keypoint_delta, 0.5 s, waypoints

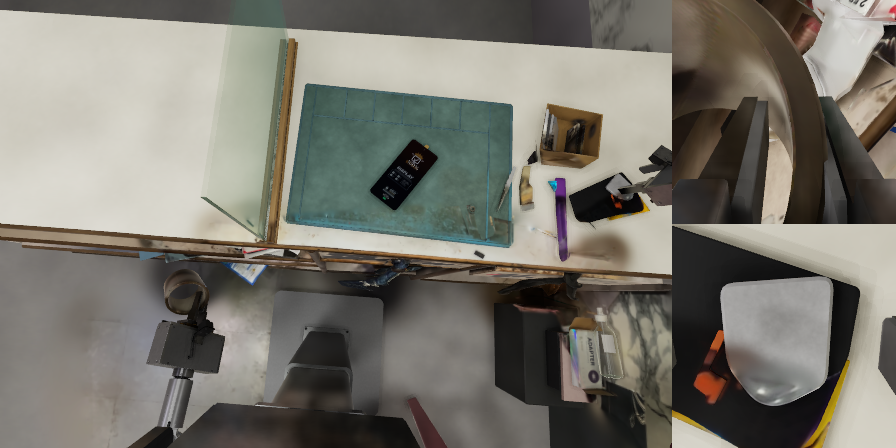R 625 685 231, -11 98 14, 75 -1 66, 60. L -317 837 -12, 5 32 95, 52 80 -30, 11. Camera 997, 0 98 20, 100 0 0

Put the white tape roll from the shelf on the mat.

R500500500503500503496500497 L600450498576471486594488483
